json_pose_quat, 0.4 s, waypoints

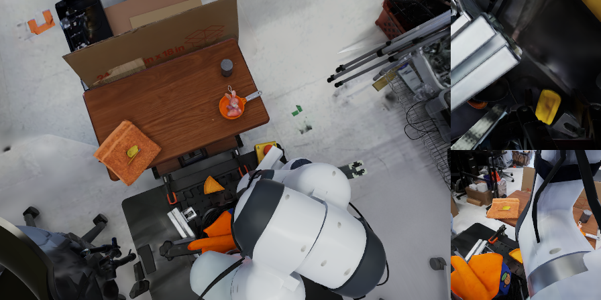R 197 -227 -6, -3 1 -100, 58 -81 -3, 42. Camera 186 -17 1154, 16 -6 -99, -33 -94 0
{"arm": {"position": [0.197, -0.227, -0.006], "rotation": [0.011, -0.952, -0.304, 0.012], "gripper": 0.042}}

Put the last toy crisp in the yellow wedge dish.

{"arm": {"position": [0.197, -0.228, -0.009], "rotation": [0.011, -0.952, -0.305, 0.013]}}
